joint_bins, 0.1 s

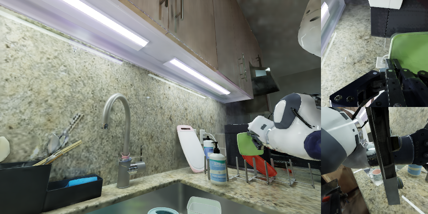R joints -16 13 -3 -146 -139 100 71, 503 -344 224, 51 -86 10, -2 -13 -99, 6. Camera 401 425 200, 66 -72 22, -74 -67 3

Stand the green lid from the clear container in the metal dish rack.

128 137 128 131 128 123 131 1
